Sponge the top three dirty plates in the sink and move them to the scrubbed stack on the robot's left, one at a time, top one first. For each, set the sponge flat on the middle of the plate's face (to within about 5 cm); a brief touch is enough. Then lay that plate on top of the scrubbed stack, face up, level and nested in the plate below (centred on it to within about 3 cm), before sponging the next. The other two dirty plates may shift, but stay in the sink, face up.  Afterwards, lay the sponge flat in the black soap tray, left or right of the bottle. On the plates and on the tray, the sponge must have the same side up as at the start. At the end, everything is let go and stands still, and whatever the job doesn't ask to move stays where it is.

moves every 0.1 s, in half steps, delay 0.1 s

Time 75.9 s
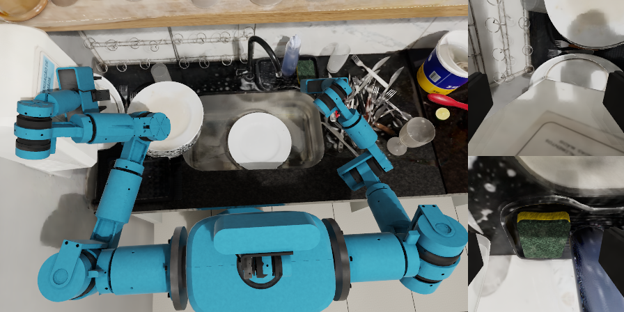C572 R578768408497585553400500494072e620748322 L408693357497583556505556418072e447692331

hold
hold
hold
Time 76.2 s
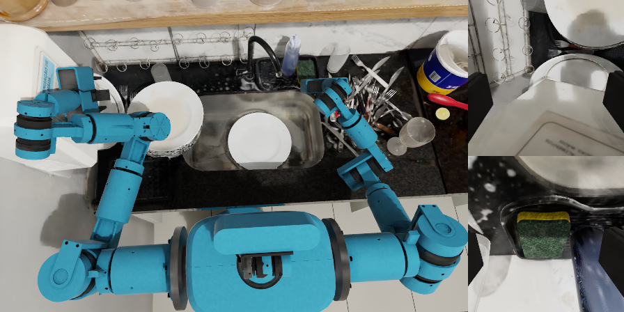C572 R578768408497585553400500494072e620748322 L408693357497583556505556418072e447692331

done
